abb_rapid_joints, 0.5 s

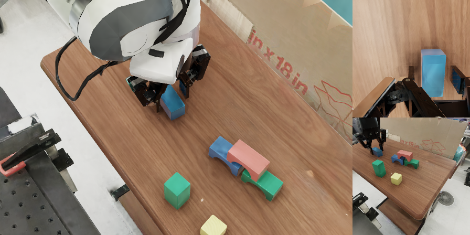R joints 21 33 -11 -122 11 155 98, 554 97 21, 0 0 -100, 100 -8 0, 53. Camera 303 -286 731, 29 42 -86, 82 -57 0
MoveAbsJ [21.2,33.5,-10.7,-122.1,10.9,154.9,98.1], vmax, fine, tool0;
g_MoveTo 52.8;

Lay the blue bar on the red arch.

MoveAbsJ [21.1,33.7,-10.5,-122.1,11.0,155.3,98.0], vmax, fine, tool0;
g_MoveTo 0.2;
